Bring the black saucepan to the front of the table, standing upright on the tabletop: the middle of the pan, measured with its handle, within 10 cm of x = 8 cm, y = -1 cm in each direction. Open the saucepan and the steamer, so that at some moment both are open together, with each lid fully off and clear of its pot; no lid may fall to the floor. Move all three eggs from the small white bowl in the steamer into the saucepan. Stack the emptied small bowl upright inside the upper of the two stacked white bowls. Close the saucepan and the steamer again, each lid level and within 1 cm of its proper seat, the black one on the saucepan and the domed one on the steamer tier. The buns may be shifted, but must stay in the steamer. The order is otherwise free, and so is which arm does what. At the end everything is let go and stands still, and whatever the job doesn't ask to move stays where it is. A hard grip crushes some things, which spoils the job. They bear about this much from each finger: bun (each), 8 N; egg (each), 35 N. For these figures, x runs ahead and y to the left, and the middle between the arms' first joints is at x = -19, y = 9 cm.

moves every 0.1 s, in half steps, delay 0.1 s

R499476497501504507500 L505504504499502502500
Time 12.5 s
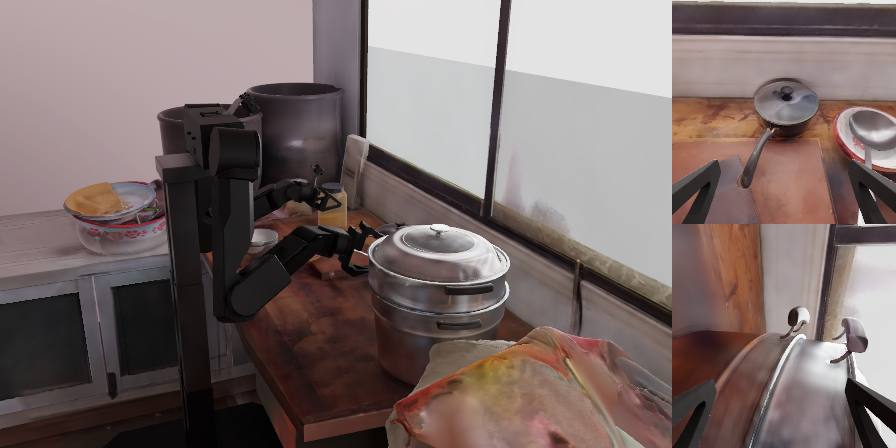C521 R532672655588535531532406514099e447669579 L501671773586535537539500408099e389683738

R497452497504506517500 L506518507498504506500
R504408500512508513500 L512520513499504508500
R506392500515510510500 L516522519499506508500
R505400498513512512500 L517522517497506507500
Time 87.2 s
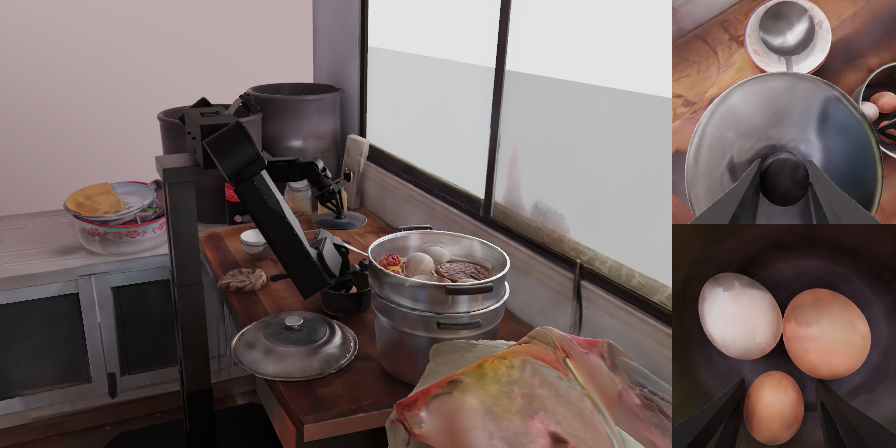C521 R503726693502599517537515408053e494664615 L506675751552585489478501403034e416642798

R501474498507502494500
R501448496516504487500
R493426495526502483500
R496424477527504481500
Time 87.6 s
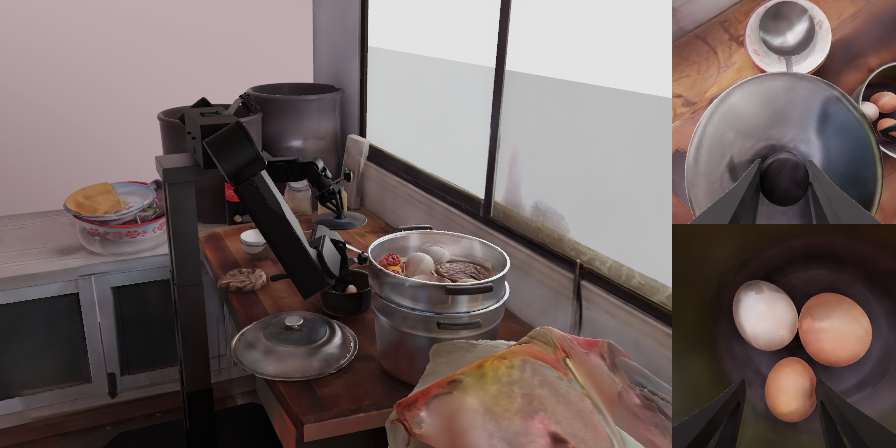C521 R502719696507597524537520409053e493664614 L506675751552585489478501403034e416642798

R492452471518504488500
R495448474514500486500
R505436472514500480500
R506430464514500480500e484490444
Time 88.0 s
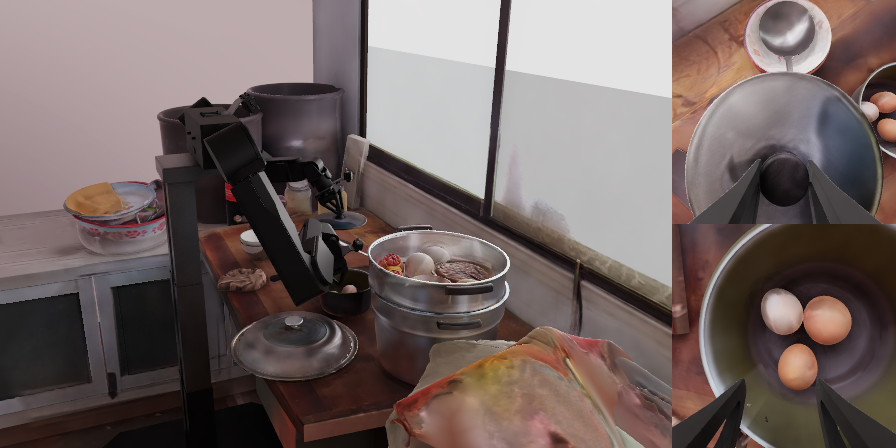C521 R502708694517591537539528412053e490664605 L506675751552585489478501403034e416642798

R507438451502494484500e503476449 Le504490506
R508442447493490486500 Le504488506
R520438444488488480500
R523450464493492484500 L500498506
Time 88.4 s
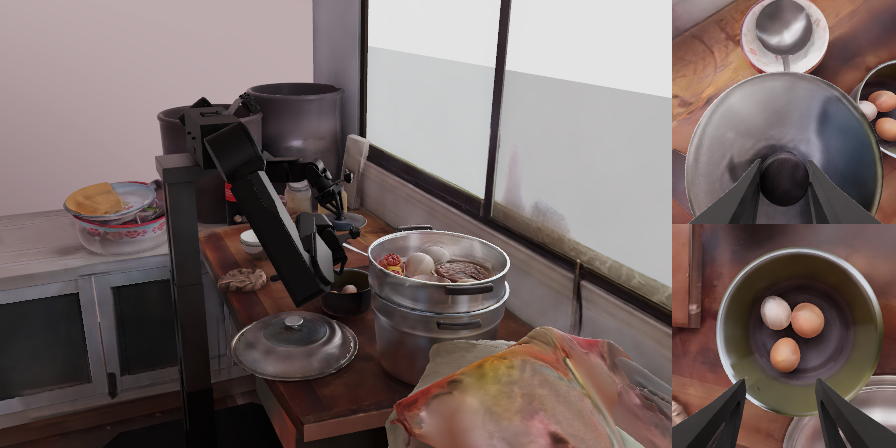C521 R503696686525589539545525414053e492659597 L506676750551585488477501403034e417641799

R515456463490490487500 L500496504
R514452454484486485500 L501496503
R526438441482484480500
R523454458491492486500
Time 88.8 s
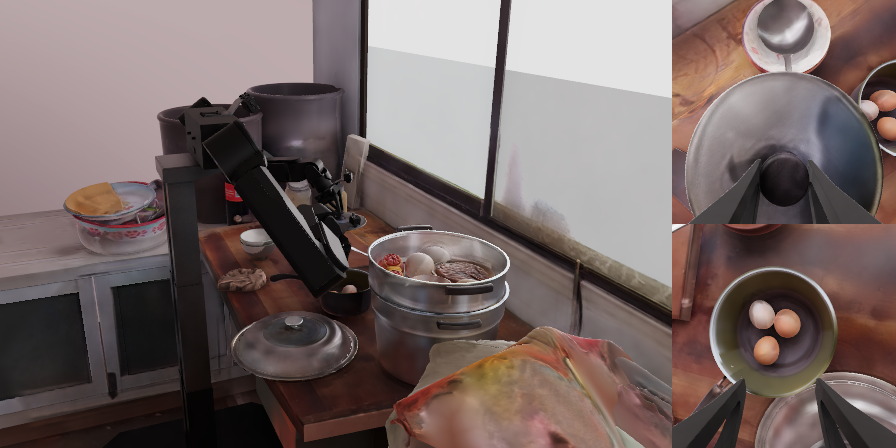C521 R505687679530589534554513417053e500649594 L506676751551585489477501403034e417641799

R514460460489492489500e519456473
R510456452486490488500
R525440443484488481500
R523454459488492487500
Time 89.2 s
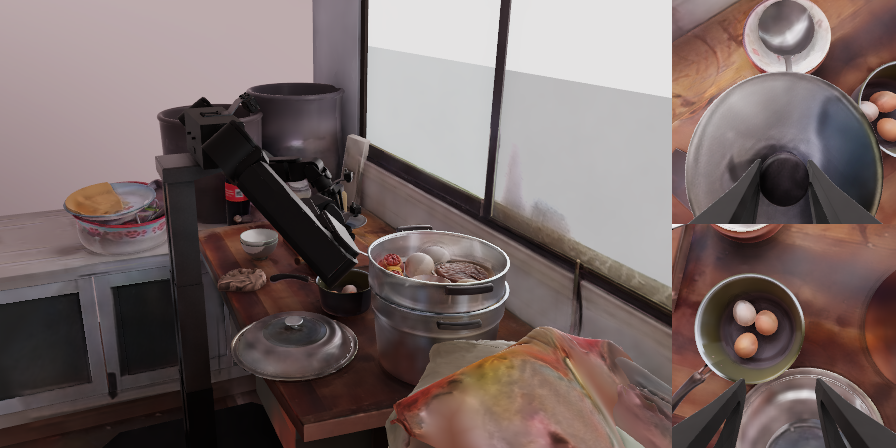C521 R508678672535589528561501420053e506639590 L506675751552585489477501403034e417640799

R516460461489490489500e521434474
R514452454486488486500e521422470
R525436437481488482500
R516456459490492487500
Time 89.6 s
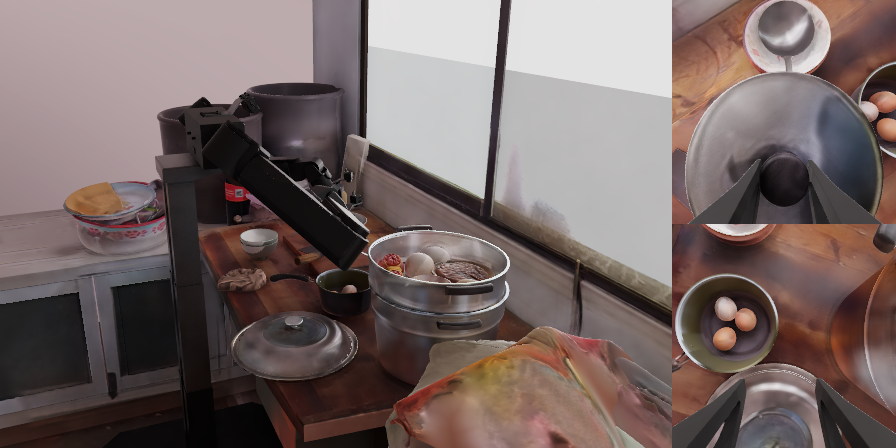C521 R512669665540589523567489426053e510626586 L506675751552585489477501403034e417640799

R511462461489492489500
R514454454486488488500e495426459
R528436440485488483500e486404443
R518458455489494489500
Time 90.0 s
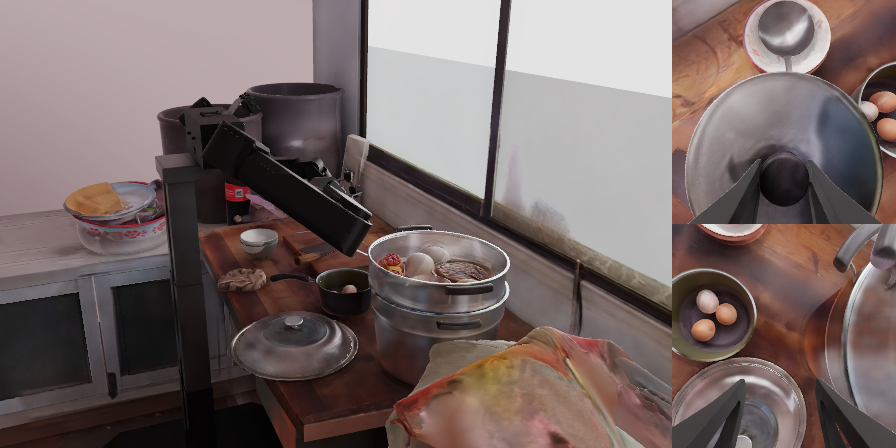C521 R515660658546587519572477434053e510614579 L506675751552585489477501403034e417640799

R515466457490490492495
R515464452483480493495
R529452438486490488492
R537452444489484489492
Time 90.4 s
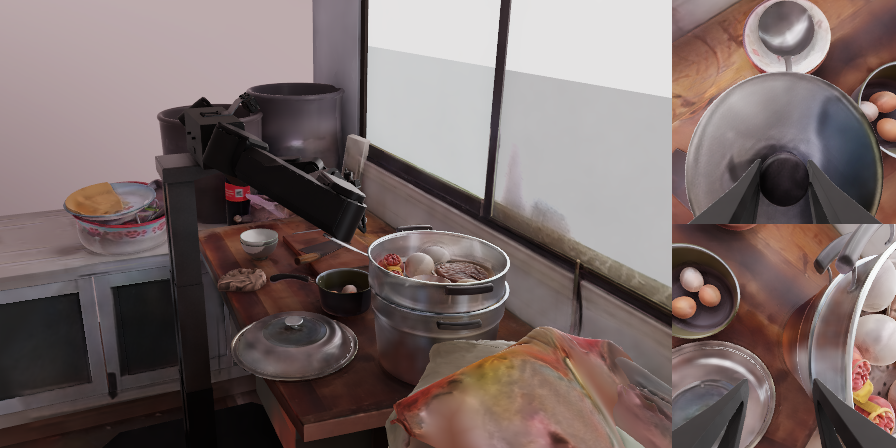C521 R518653650548586516578467446048e505602569 L506675751552585489477501403034e417640799

R532466446486472497492
R555466433487476495492
R560482436487480501492 Le502490505
R555496449488476504492 Le502490505
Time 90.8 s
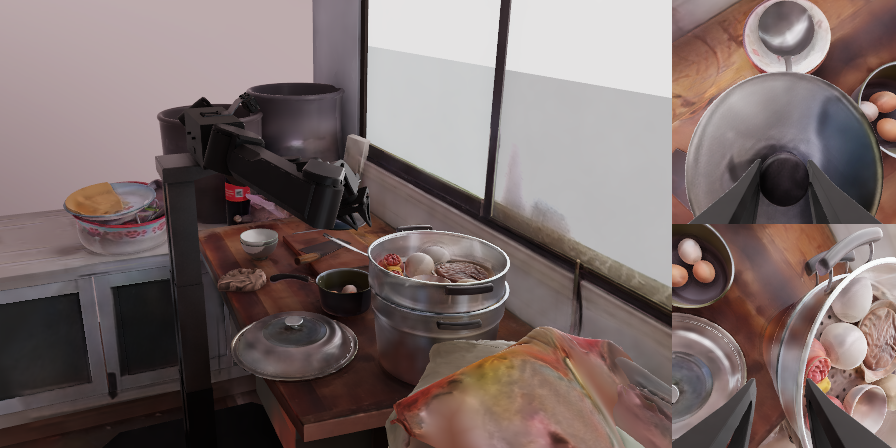C521 R521648643543588520589464472036e493591557 L506675751552585489477501403034e417640799

R554498451490476504500
R554498446488478508500
R556498445486478507500
R557496449489478506500
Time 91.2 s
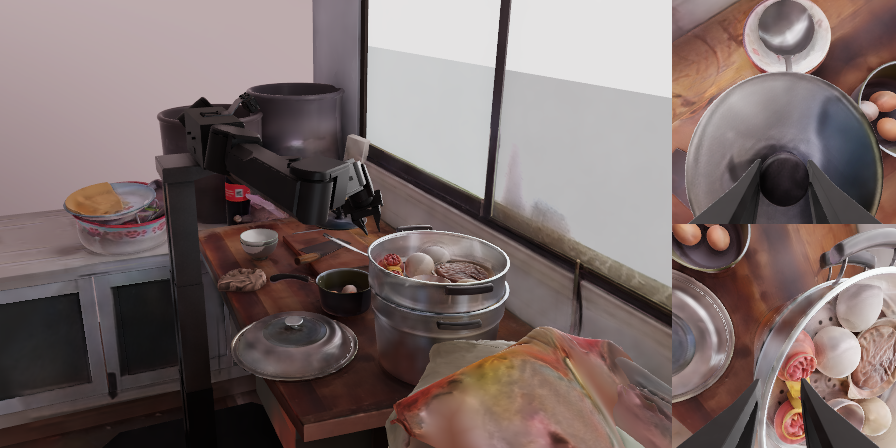C521 R527649636531593522595469499030e488587554 L506675751551585489477501403034e417639800

R553500452491476507500
R552500456491474507500
R554500457489474506500
R555498466489470506500 L500508472499504502500
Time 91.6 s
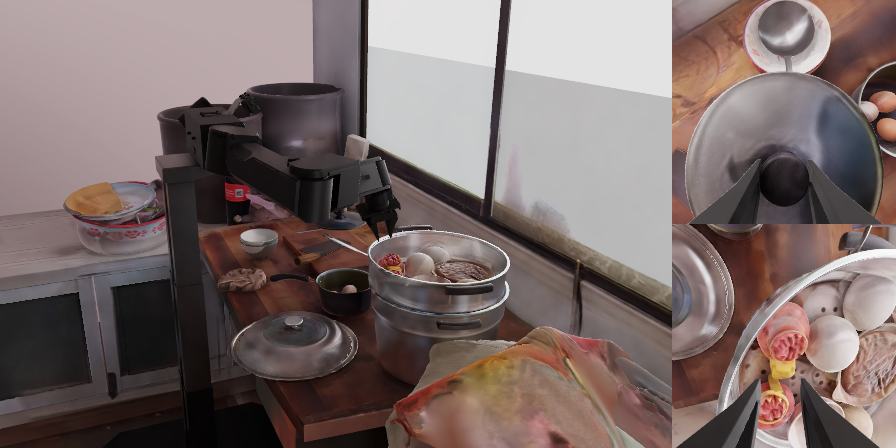C521 R533650627518596520594477524030e488586554 L506675751552585489477501403034e418639799

R554500468489470506500 L503512445499508502500
R551500469490478504500 L507514419498512499500
R543498474491482505500 L509512407496514499500
R535498477492482503500 L507514412498512499500
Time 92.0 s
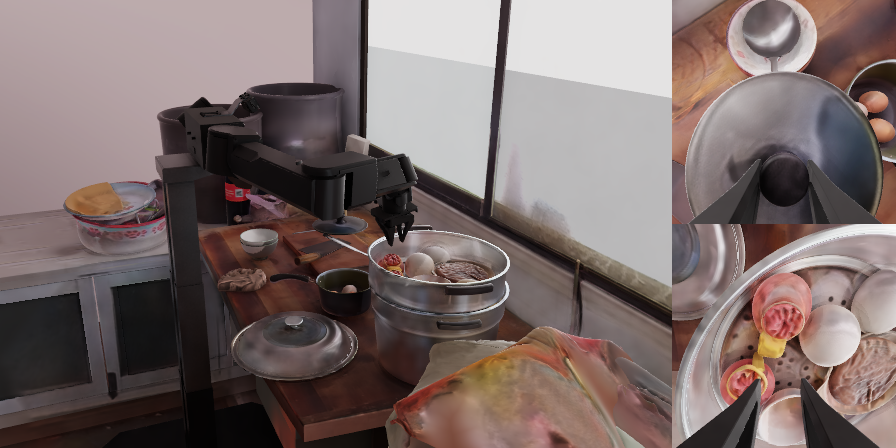C521 R540651621508598515588486546030e494587558 L507677742551585486474500404034e422642796

R529498488496492500500 L504510446500508500500
R524500488497490503500 L503510443499508502500
R521504480495480507500 L504512437500508500500
R532504480493480506500 L510510416499510497500
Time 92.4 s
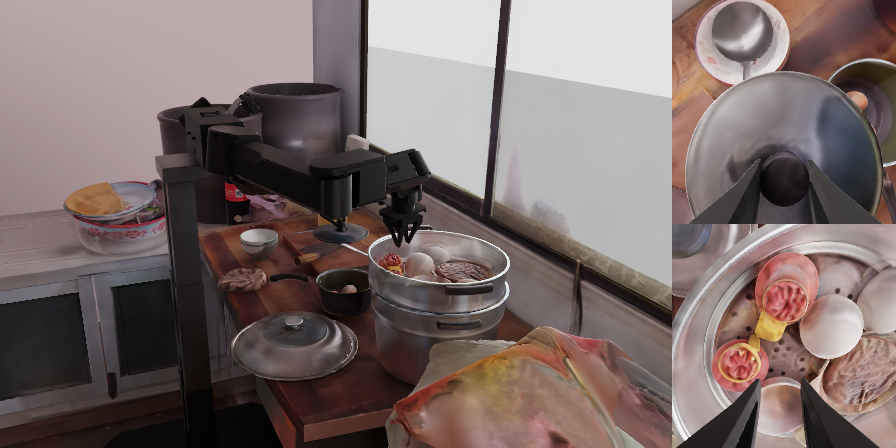C521 R544650617504599512581490558030e497587561 L507679731549586485469501405034e428647791

R518506492496490505500 L506510436498508499500
R517494490493488501500 L505512444499508502500
R517502483493480506500 L507518445501508503500
R516504483491474507500 L510518422500510500500
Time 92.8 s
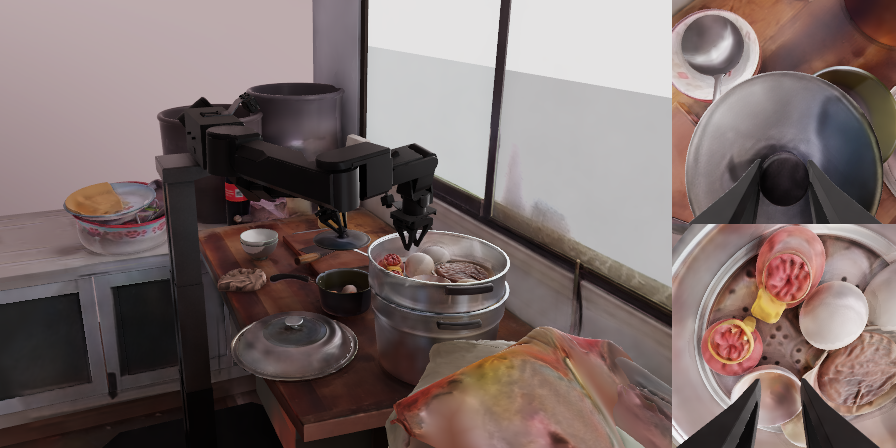C521 R549651613499600509576495565030e501584565 L508681718549585481463500407034e434651785

R505502498494480504500 L509510439498508499500
R502506494493482506500 L506514447499506502500e535504471
R510506487493478508500 L508520447501506503500e539504468
R520502476487476506500 L510520426502510501500
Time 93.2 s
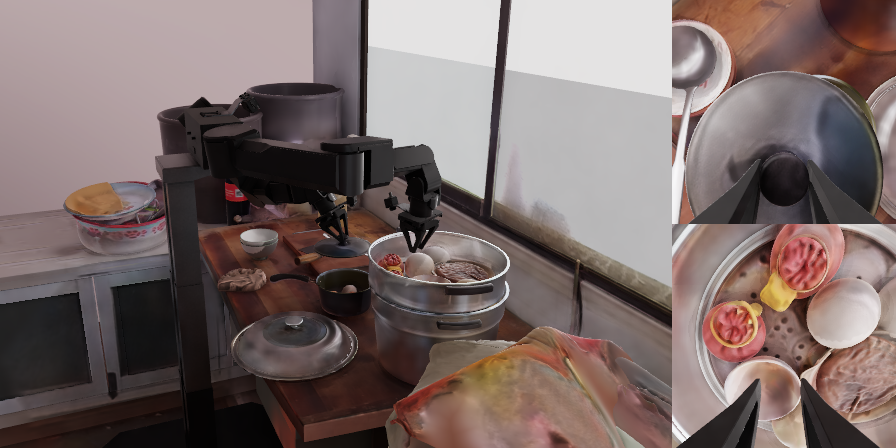C521 R552652611493600506566500575030e503577569 L508683707548585478459499409034e440654779

R512502486490486503500 L511508440501508498500
R513504479490488503500 L509524456
R517506479491484505500 L507540471502502501500
R520502476490486504500 L504550469501504503500
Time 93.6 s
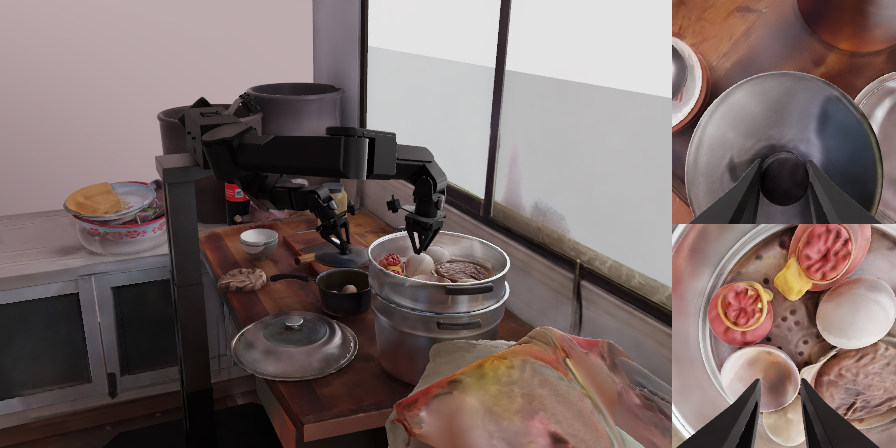C521 R554652609489599500555506584030e506572573 L510686697548584476454500411034e445656772

R517500483493488501500 L501542466
R513500484494492500500e503514499 L496540473
R510502485495494502500e502522494 L497534481
R504510495500494504500 L497530490
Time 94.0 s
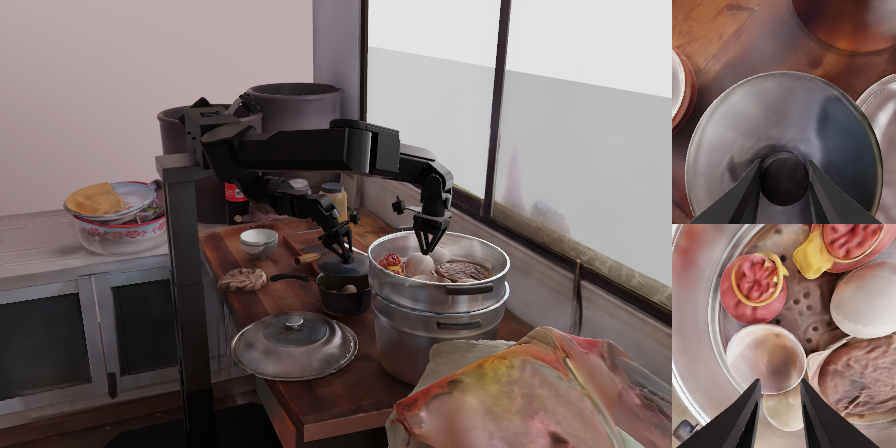C521 R557651606489599494547511588030e507570576 L511691692548584475453500412034e446658769

R503510486 L496530494
R505506483496498500500 L498528495
R506506485496496500500e499518491 L497526492
R505506487497496501500e499520491 L497526492
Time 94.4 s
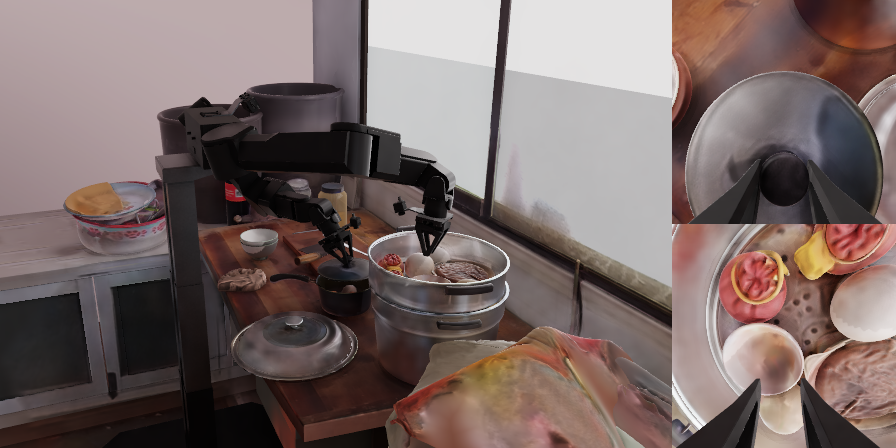C521 R558651605487599492543512589030e508571576 L512694692548584475453500412034e445659768

R501510492501498503500 L495526491
R498508488 L495520491
R499506487 L495514491
R498506488 L497510490
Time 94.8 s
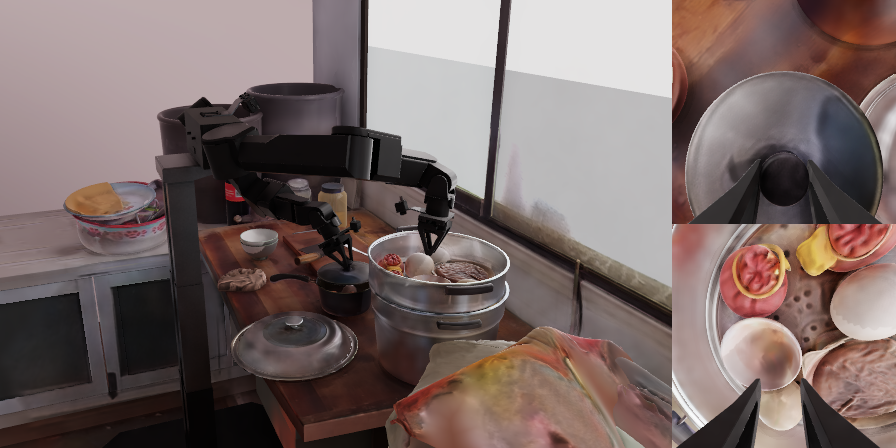C521 R559651606487599492540512591030e508573576 L511697692548584475453500412034e445659768

R498506488 L497508490
R498506488 L497506492
R498506488 L497504497
R498506488
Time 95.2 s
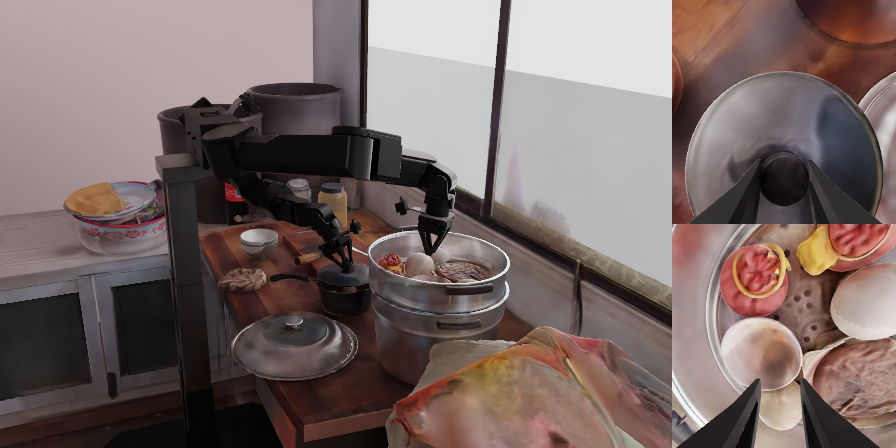C521 R559652606487599492540513591030e508573576 L511698691548584475453500412034e445660767

R497504490
R499502493
hold
hold
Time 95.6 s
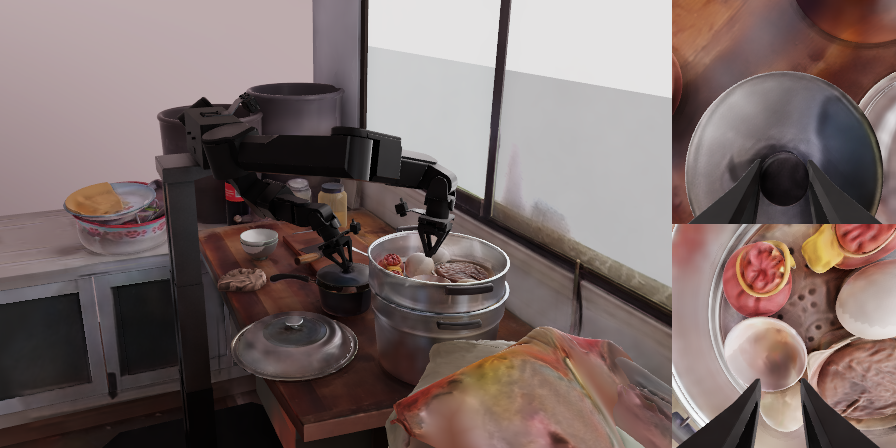C521 R559652605487599492541513590030e508573576 L511698691547584475453500412034e445660767

hold
R499508504498490499500 L500516500
R500518506494482498500 L500530500
R494530510492472499500 L497528503
R492536520490464498500 L499514504
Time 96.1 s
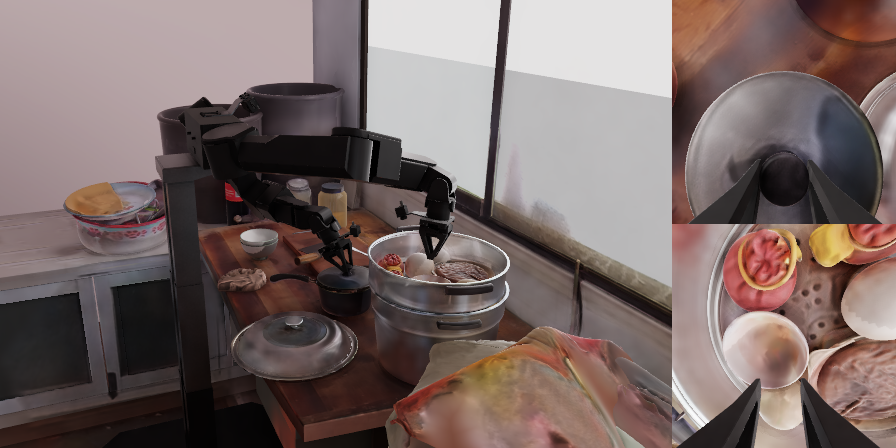C521 R560654604490599488535515593030e508574576 L511701691547584475453500412034e444661766

R490538526490460498500e510526506
R491538529490460498500e511530504 L504498501
R486542535494464500500 L504496501
R493534527493468497500 L502496501
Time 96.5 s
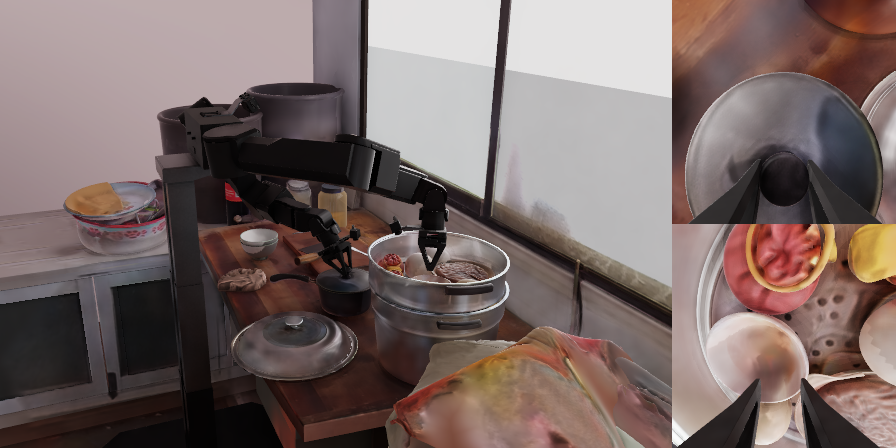C521 R559662605496597478512523597030e510578577 L511703691547585476453500412034e444661766

R494524526496474499500 L502496501
R495524517497484501500e506524502
R496520516499492502500e504528500
R495524513
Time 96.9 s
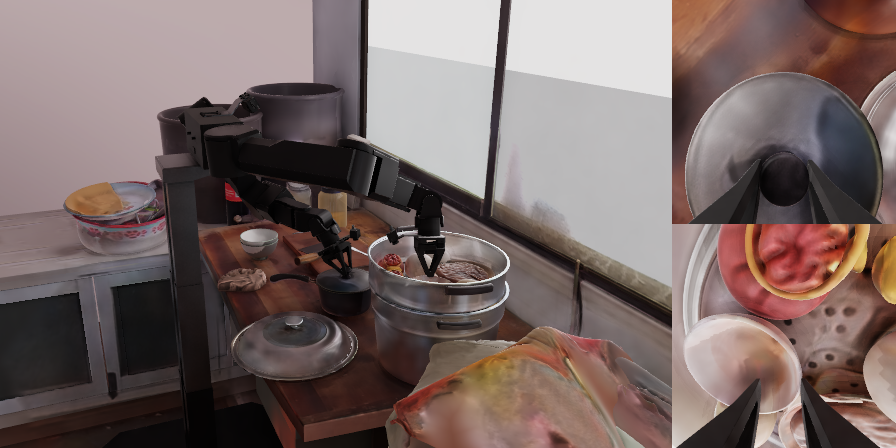C521 R559667606501597474499526597030e511581577 L511703691547585476453500412034e444661766

R497518507
R501512507
R503510508
R503510508
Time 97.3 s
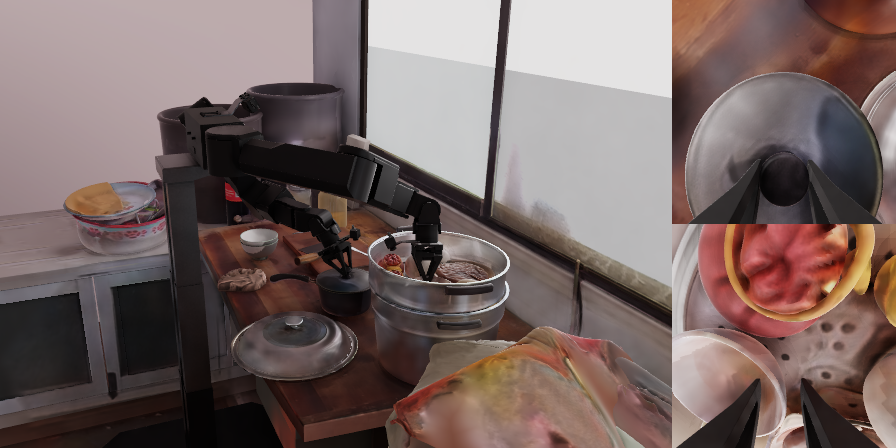C521 R558671606500596474498526596030e511584577 L511703691547585476453500412034e444661766

R504506510
R504500512
R503496514
R502496516
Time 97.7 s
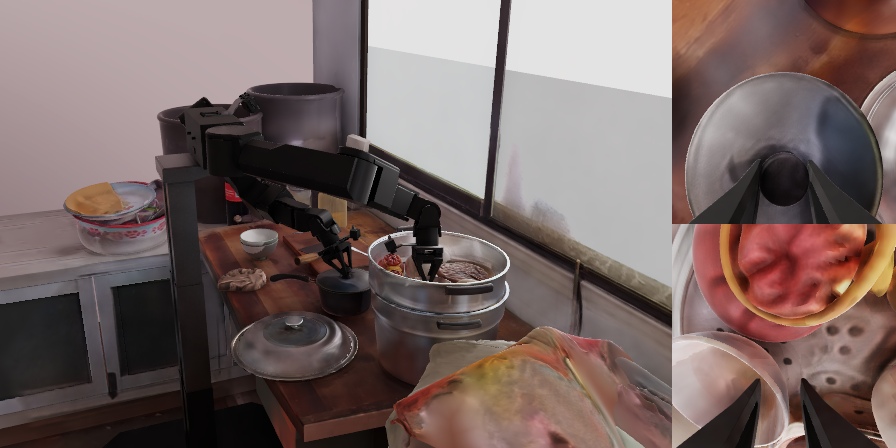C521 R558672605500596473498527596030e511585577 L511703691547585476453500412034e444661766

R502496516
R504496517
R502498512
R501498507
R500500506
R501500507
R500500506
R500500504
R500500504
R500500504
hold
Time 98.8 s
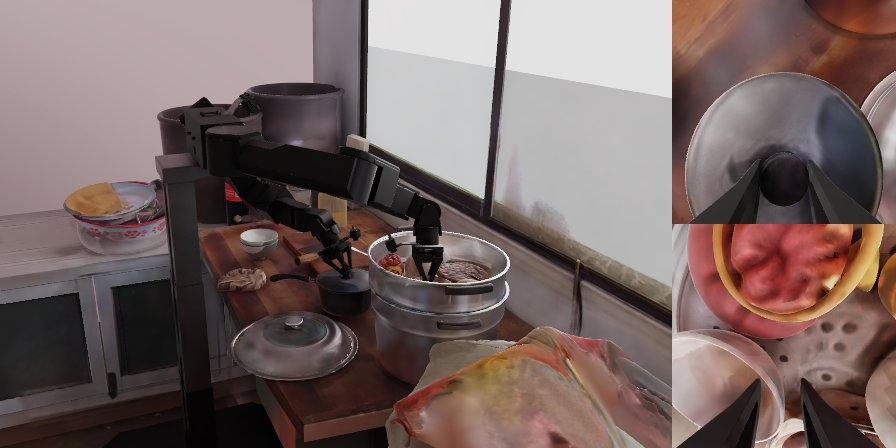C521 R558672606500597474498526597030e511585577 L511703691547585476453500412034e444661766

hold
hold
hold
R500500500500498500470 L500502500500502500522
R500500500500498500470 L500500500500502500522
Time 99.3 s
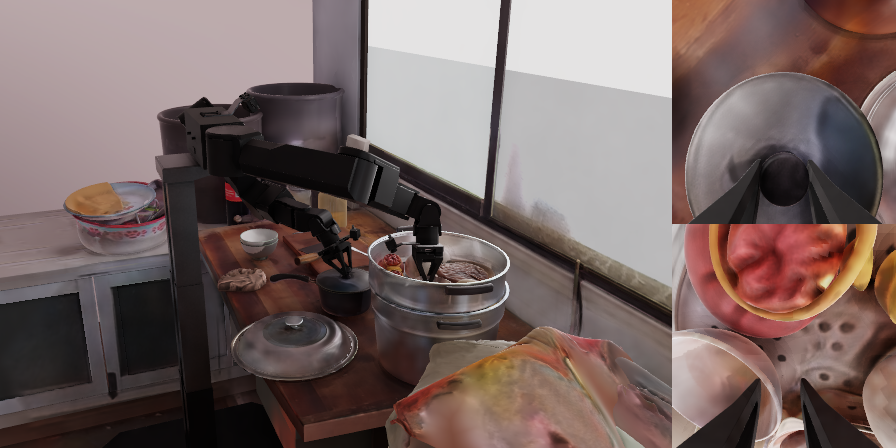C521 R558672607500597474498526597023e511585577 L511703691547585475453500412038e444661766

R501500498498500499483 L500502504502500501514
R501500496498500499495
R501500498500500500495
R500498500500500500495
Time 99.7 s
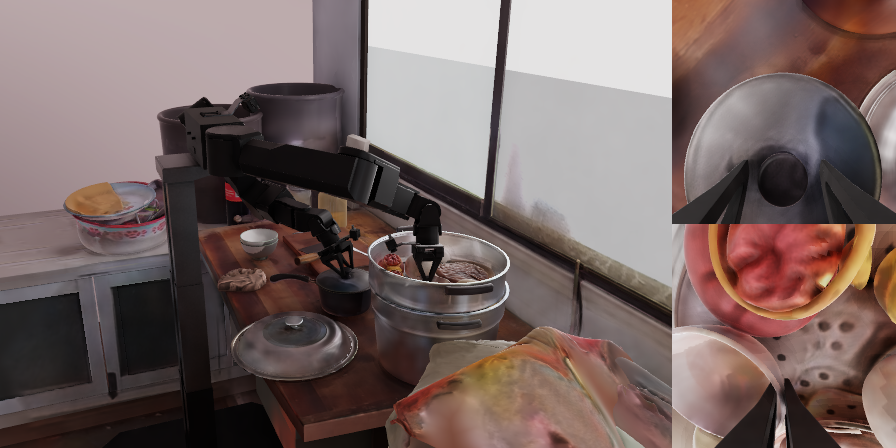C521 R558672607501597475498526597005e511585577 L511703691547585475453500412054e444661766

R501470503 L494486504
R502442505500502500495 L486472509
R511416511503518497495 L476448516
R510410513506532496495 L474434528
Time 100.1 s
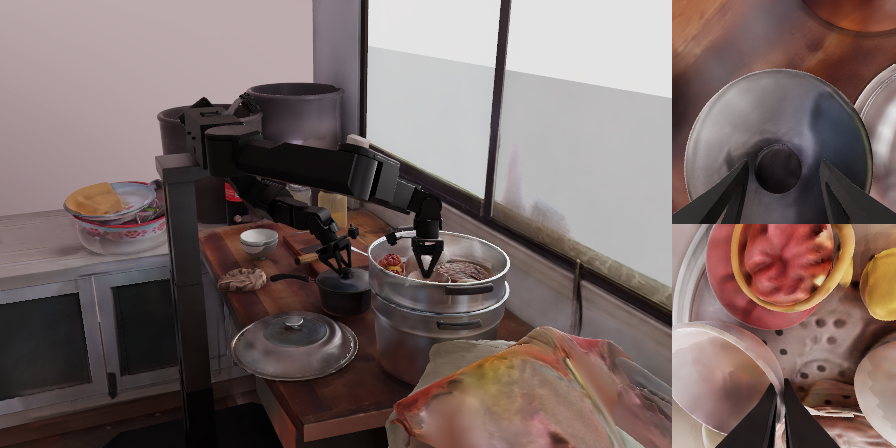C521 R558666607498597474501526597005e511582577 L508701691545586475452499412054e443660767

R509418516510538497495 L480424544500500496475
R513420522512538498496 L489420554499500493475
R512430530510536497496 L497430566499500493486
R511436532509538495496 L501442574
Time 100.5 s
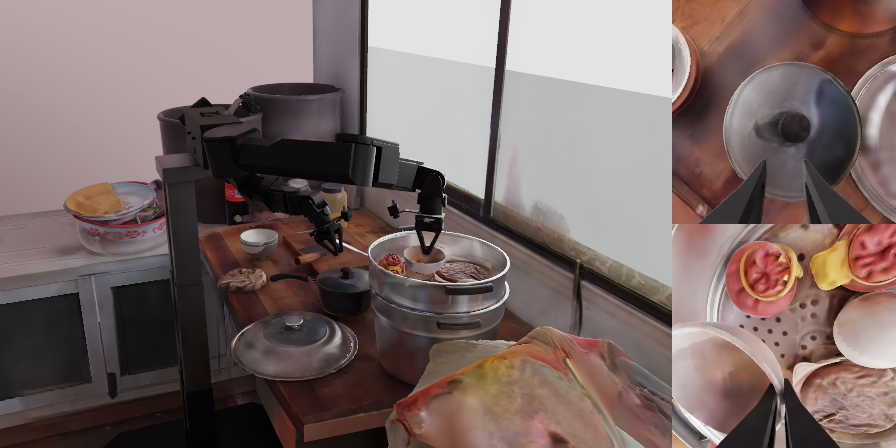C521 R558652610491598480526521594005e510576578 L504689700546585475452500412028e440656776

R501458546510536496496e511474526 L505448575
R497470555511534494496e512484524 L508448572
R502478539503522493496 L505462547
R497484544507522492496 L506462550
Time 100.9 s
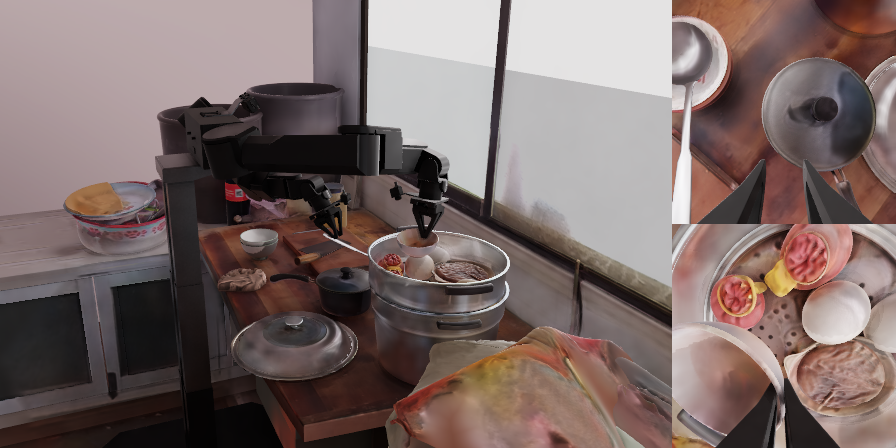C521 R557644618490599488550515585005e512572582 L504680713547585475453500412028e435649786

R486494551509530495496 L502460555
R496488542504520495496 L506462556
R512470541503528488496e501450530 L509462559
R509474542505536487496 L503460553
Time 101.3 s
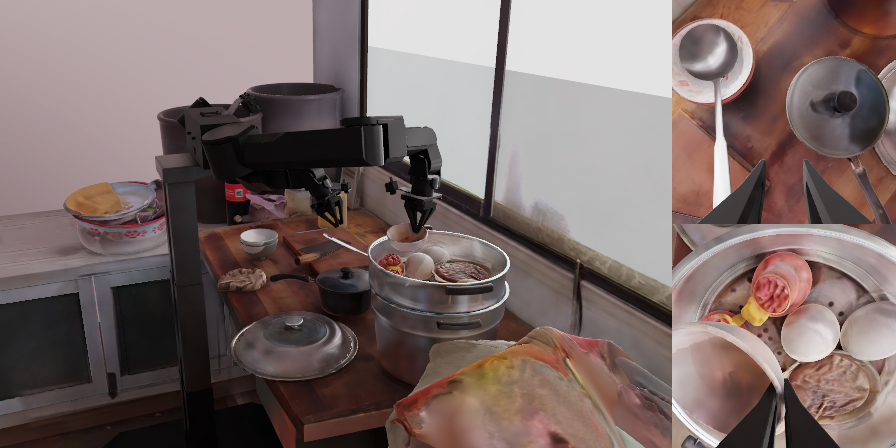C521 R553644628490599495562510578005e513568586 L504675722546585475453500412028e431643793

R508486523501528492496 L506462550
R508488518499530493496 L511458558501490498500e487456532
R500488537504536491496 L508454551497490503500e491456529
R497486525499520493496e496474516 L511458543500492500500
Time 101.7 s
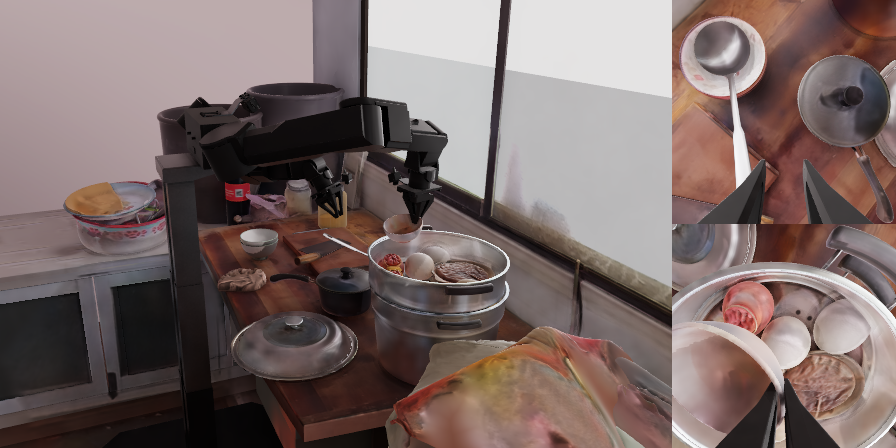C521 R553642637495600502580503561005e513560591 L505669730545585475455498411028e428637797

R486490531500520496496e497490503 L512466530497484501500
R480496555510532496496 L511472511491480505500
R471498551506534496496 L516468493490480504500
R475490552504534495496 L519468480490480503500e540490490
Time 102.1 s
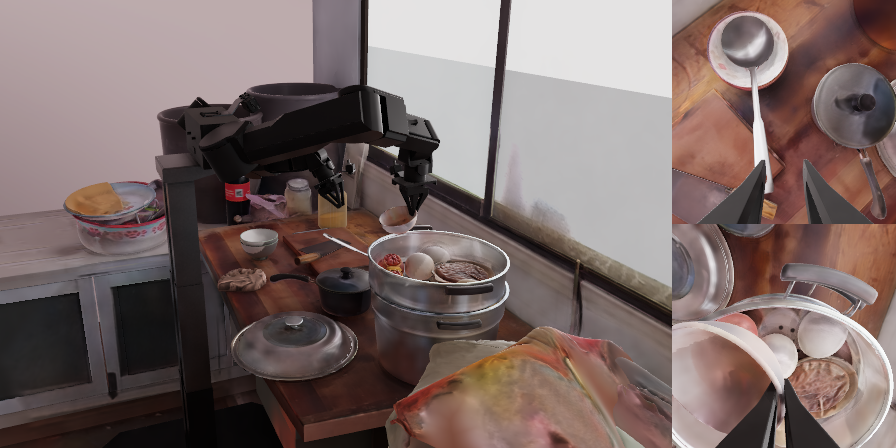C521 R552640646501600505591497541005e512555594 L506664738545587479468494405028e428634799

R473486567509530495496e500506494 L519472473490480503500e546486488
R471488566509532493496e504514491 L513476477491482505500
R469490572513532494496 L512482475489482506500
R462498562509530499496 L513480473490480504500
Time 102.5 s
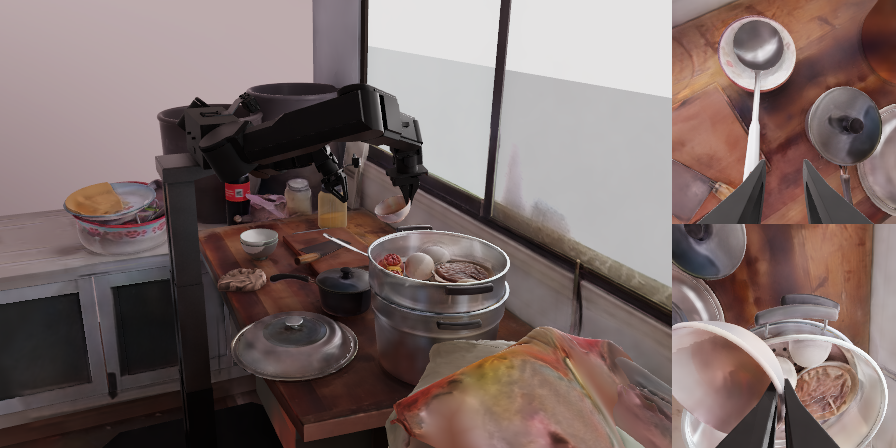C521 R550637659510599509598489514005e512555595 L510660736545587481486486402028e435632797

R467494562508532497496e514528501 L518476477490480503500e550472488
R467492571507530494496e521538506 L520474478492480503500e551460490
R460506579513530501496 L514476482495480507500
R460512574509532506496 L517478474492480503500
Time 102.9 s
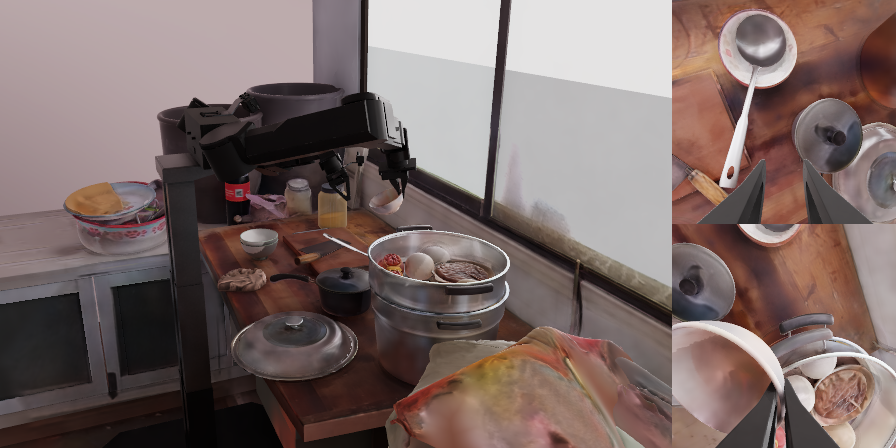C521 R547636670517598511598484485005e515560597 L512657733544588482505478403028e443629794

R463520578506526511496e533534552 L514484475491484505500
R463532571506522517496e534548550 L517482485492484503500e539466490
R474534548507518516496 L514486493496488500500e529460498
R483534543503516514496 L510486497502494501500
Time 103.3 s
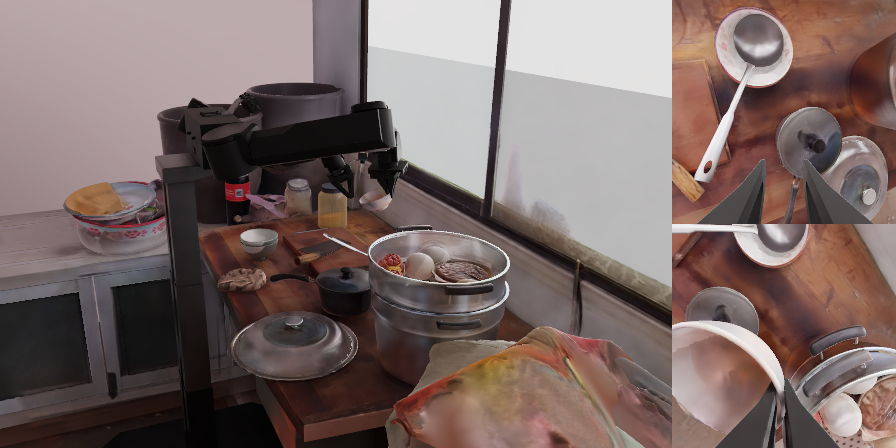C521 R540641683511599512593493464005e521565606 L514654729543588482518472406028e450627791

R484534550505520519496 L509492495499492502500
R490532548506516517496 L506496490
R485544543503516519496 L507496492
R488544547504522521496 L504498500
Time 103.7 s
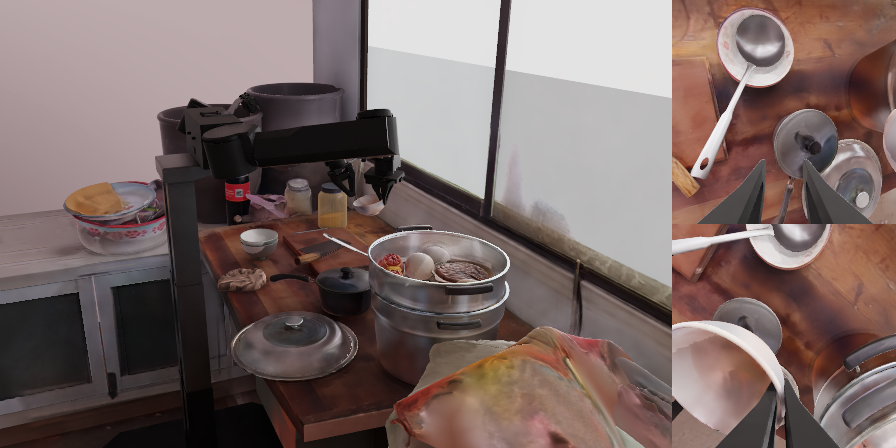C521 R536648691501599513588505454005e524571614 L515653728543589483522471407028e453624791

R490536548506518517496e516550535 L504498501e506482502
R489534543504516517496e512550529 L504498501e505480504
R493528534505516515496 L503494503
R494526532503514514496 L503496503
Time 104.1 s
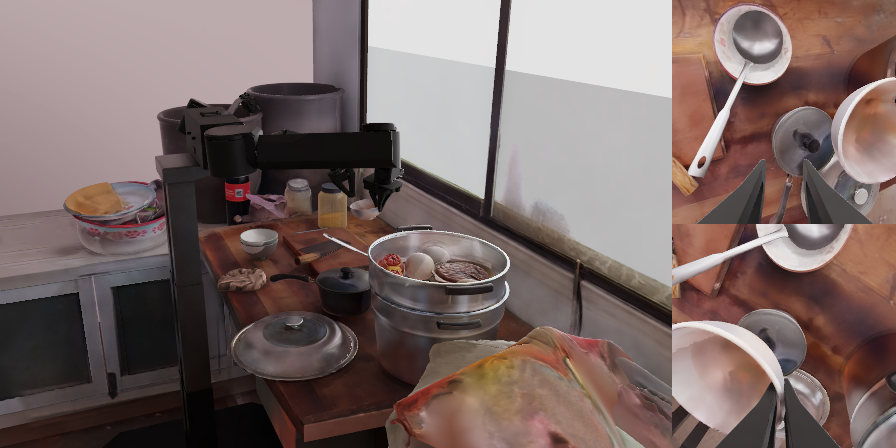C521 R534656699491598516581517443005e527579620 L515653727542589482521471407028e454622791

R493520529504510512496
R497514525503508508496
R499512519503508508496
R498510516501508507496
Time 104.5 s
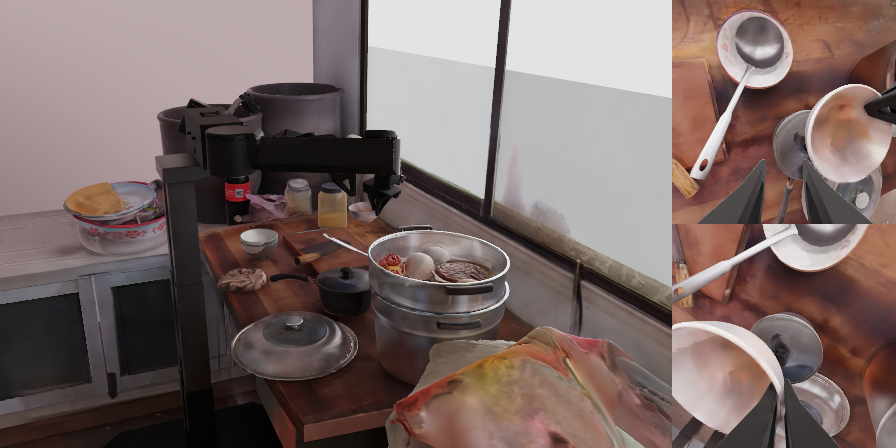C521 R532660703484597517575523439005e528584624 L515652728543589483521472407028e454622791

R499510514502508505496
R498508516502506505496e501530503
R496508516504504506496e502534501
R498512516504504506496
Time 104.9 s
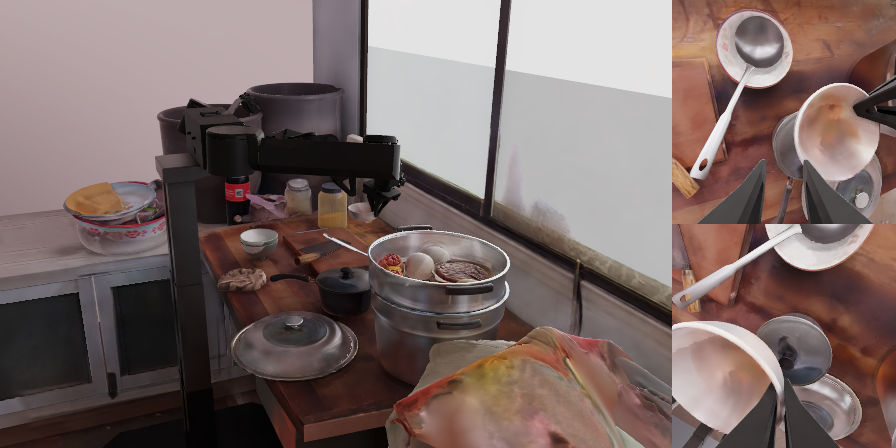C521 R531662706481596519572526435005e528587626 L515652727543589483522472407028e454622791

R498506510
R503498510
R501496507
R503496503
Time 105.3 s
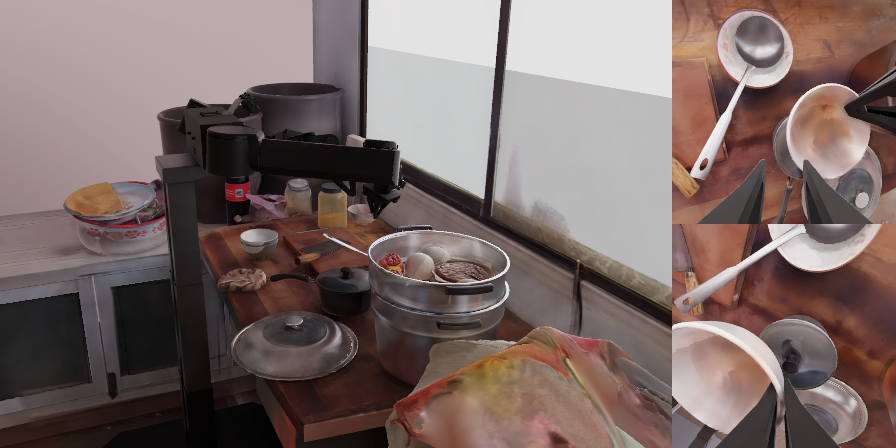C521 R531664707480596519571528435005e528590626 L515652728543589483522472407028e454622791

R501496503
R501498503
hold
hold
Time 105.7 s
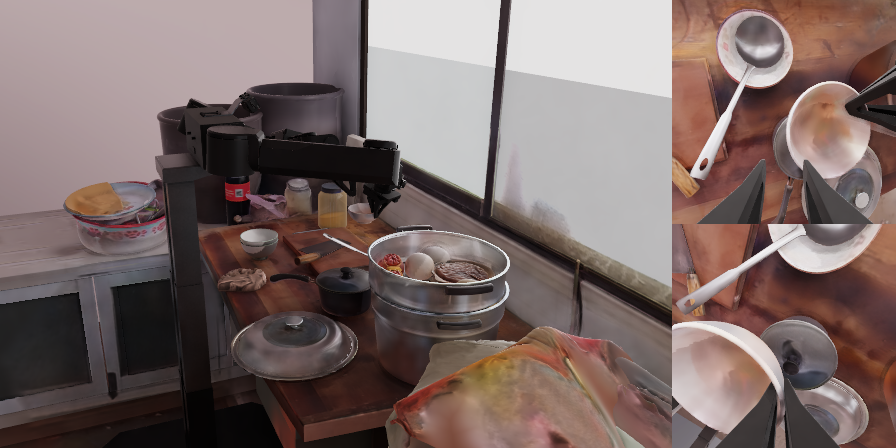C521 R531663707480596520570528435005e528590626 L515652728543589483522472407028e454622791

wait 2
L514514497
L526524495501500503500
L527532491
L519524484
L511522483
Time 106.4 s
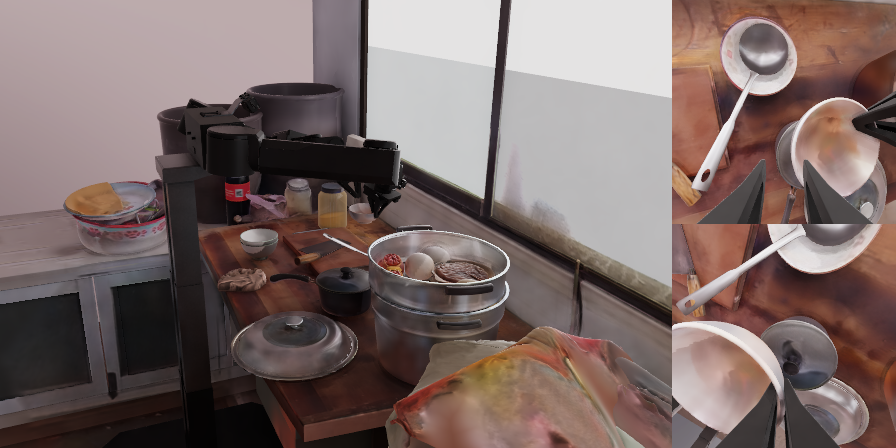C521 R532663707480596520570528434005e528590626 L520654729544589485523473406028e455622790

L506528485
L504530484
L503530482
L504526484
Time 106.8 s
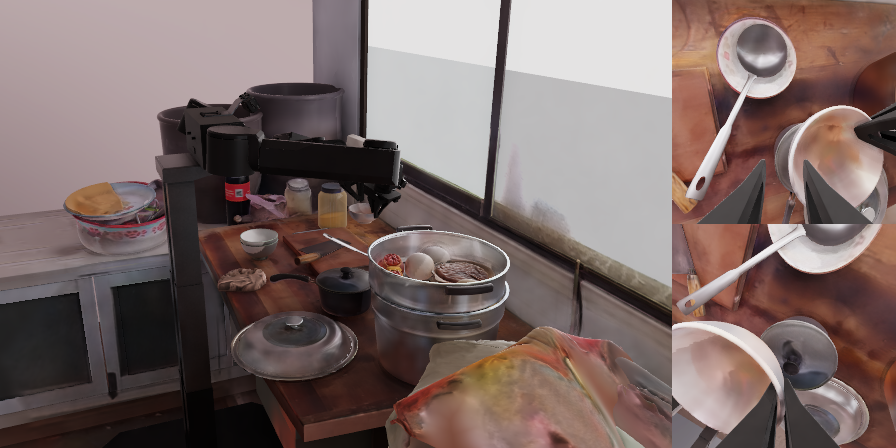C521 R531663707480596520570528434005e528590626 L522657728544589485523473406028e456624788

L503526486
L503524486
L501518486
L500514485
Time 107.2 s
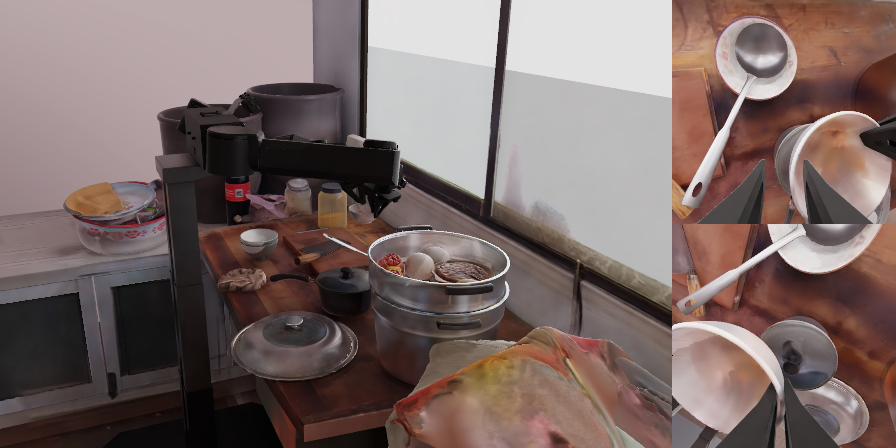C521 R531663707480596520570528434005e528590626 L523659728543589485523473406028e456625788

L497512486
L497512486
L497508490
L500502496
